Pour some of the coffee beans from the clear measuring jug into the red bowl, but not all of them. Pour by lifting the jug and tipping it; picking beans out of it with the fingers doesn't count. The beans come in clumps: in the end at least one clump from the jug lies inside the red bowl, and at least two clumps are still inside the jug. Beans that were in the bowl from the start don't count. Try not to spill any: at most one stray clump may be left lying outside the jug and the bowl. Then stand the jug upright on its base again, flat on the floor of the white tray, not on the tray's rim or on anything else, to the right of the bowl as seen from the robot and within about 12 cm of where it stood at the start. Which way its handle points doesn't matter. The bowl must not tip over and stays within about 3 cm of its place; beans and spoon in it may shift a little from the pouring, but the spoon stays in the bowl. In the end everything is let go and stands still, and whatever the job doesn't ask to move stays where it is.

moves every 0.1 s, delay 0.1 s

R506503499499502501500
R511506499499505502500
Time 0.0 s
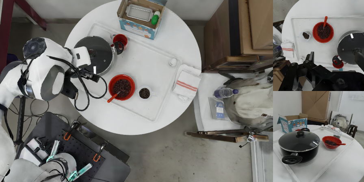C581 R446722304523597498413521545089e391636194

R525513497497510504500
R538518496496515505500
R555527496494521508494
R566533497493525510494
R573540497492527512492
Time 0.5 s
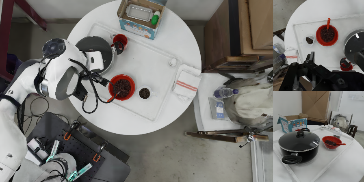C581 R459730300517598492422519560082e398637201

R576544498493528513500
R575547500494529514494
R573548501494529514500
R571549502495528515495
R570550503496528515500
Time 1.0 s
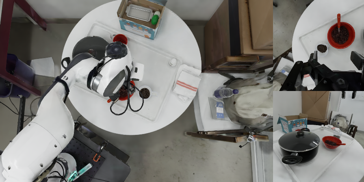C581 R487749295498598483444513582075e418643217

R569553504498528515495
R568555504498528515500
R566559505499527515494
R564561506500527515500
R558565507501527514492
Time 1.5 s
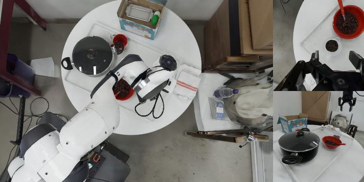C581 R512770292477596487474507596066e441660230

R554568507502527514500
R543566508503525513494
R535563509503523512500
R523553509503518510500
R514544511502515508500
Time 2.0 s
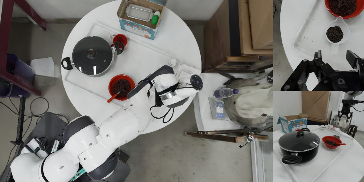C581 R527796291461592500503502600059e458682234

R506529511502511506500
R503518511502509505500
R502507510502506504500
R503500509502504503500
R503497508501503502500
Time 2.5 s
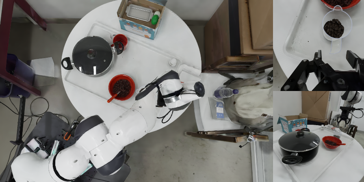C581 R528806292458591504511501599059e463692234

R502496507501503502500
R501497506501502502500
R500497505501502503500
R500498503501502503500
R500499502
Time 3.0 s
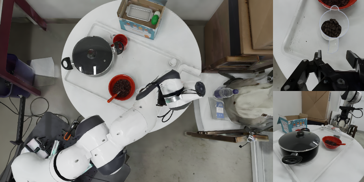C581 R528805294457590505513501599059e463693234

hold
hold
hold
hold
hold
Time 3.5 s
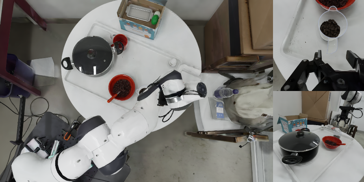C581 R528805294456589506514500599059e464694234

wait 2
R497504500
R495509501
R490521503499499499495
R485531504499499499495
R484535504499500498490
R484536503500500498494
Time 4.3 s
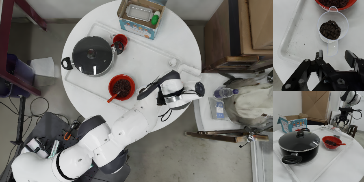C581 R525811295455589506514501599053e464696235

R488527502500500498492
R491519501
R495510500500500498460
R497504500500500498460
R498502500500500497460
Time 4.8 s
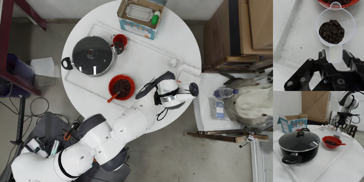C581 R522818296454589506514501599034e464699236

R499502500500500497467
R498502499500499497474
R498502499500499497474
R498502499500499497474
R498502499
